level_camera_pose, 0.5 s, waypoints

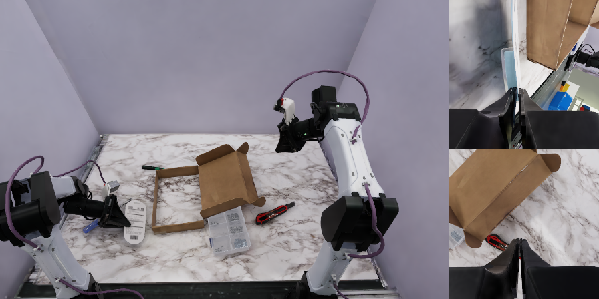R 190 522 525, -61 68 41, 58 2 82, 0. L -338 766 377, 81 57 14, 56 -82 8, 2. Camera 816, 1 71 70, 100 -2 0
R548630381439568541558502582000 L416692344581557514556418508002

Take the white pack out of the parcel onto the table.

L416693344584553514552415510000
